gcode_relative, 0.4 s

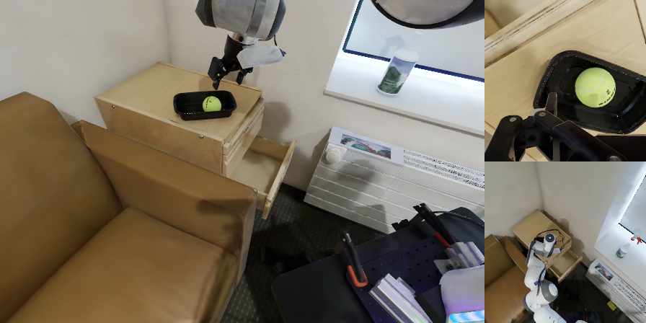R 731 224 139, 24 16 -96, -31 95 8, 88. Camera 59 438 504, 65 -28 -71, -34 -94 6

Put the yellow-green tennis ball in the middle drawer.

G91 G1 X18.0 Y10.6 Z2.7 A-0.1 B1.4 C-3.3 S88.4
